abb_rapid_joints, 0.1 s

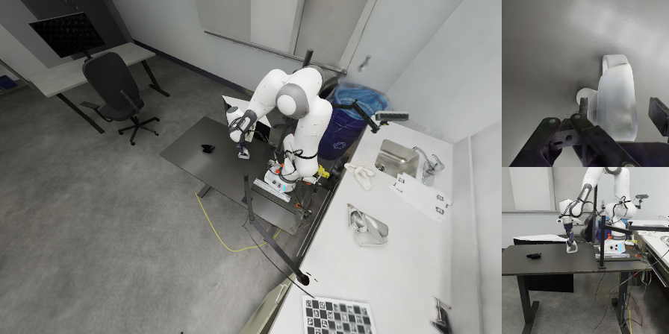R joints -133 3 -52 -150 -3 145 -22, -48 -396 106, -5 13 -99, 94 34 -1, 66. Camera 525 22 976, -45 -27 -85, -53 85 1
MoveAbsJ [-132.9,2.7,-52.2,-150.2,-3.2,144.6,-22.1], vmax, fine, tool0;
g_MoveTo 66.2;

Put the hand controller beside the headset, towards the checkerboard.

MoveAbsJ [-133.1,2.6,-52.2,-150.4,-2.5,144.8,-22.9], vmax, fine, tool0;
g_MoveTo 26.7;
